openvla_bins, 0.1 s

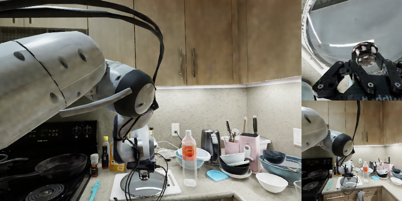R -36 423 828, 6 92 39, -99 1 13, 48. Camera 493, -3 -100 -1

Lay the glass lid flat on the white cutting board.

128 131 128 128 128 128 20
